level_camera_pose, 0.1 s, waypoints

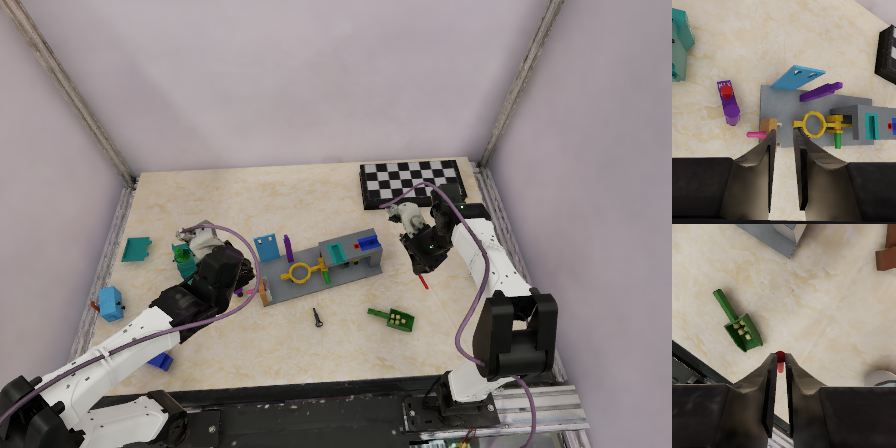R 195 839 446, -36 91 19, 68 12 72, 11. L -218 791 429, -6 52 85, 87 -38 30, 20. Camera 983, 0 83 56, 100 0 0
R549710362464591519568512572011 L445698357494552585587462530020

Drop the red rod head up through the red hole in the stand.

R534699372443575535561510578000 L434690355514538591588453506019
